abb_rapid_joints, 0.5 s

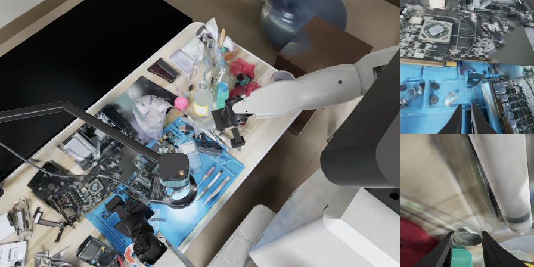R joints -18 -52 56 109 69 5 74, 447 -242 10, 30 -17 -94, 50 87 0, 31. L joints -20 5 -2 -107 12 32 3, 490 187 19, 80 -18 -56, -11 -98 17, 10. Camera 186 186 941, 28 -32 -90, -75 -66 0
T_ROB_R: MoveAbsJ [-18.0,-52.4,55.9,109.2,68.5,4.8,73.6], vmax, fine, tool0;
T_ROB_R: g_MoveTo 30.5;
T_ROB_L: MoveAbsJ [-20.5,5.3,-2.5,-107.2,11.7,31.7,3.4], vmax, fine, tool0;
T_ROB_L: g_MoveTo 10.2;

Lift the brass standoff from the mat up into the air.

T_ROB_R: MoveAbsJ [-18.2,-52.9,55.1,112.8,67.4,4.3,76.5], vmax, fine, tool0;
T_ROB_R: g_MoveTo 0.0;
T_ROB_L: MoveAbsJ [-20.4,4.8,-1.6,-107.2,14.1,32.6,4.8], vmax, fine, tool0;
T_ROB_L: g_MoveTo 11.6;
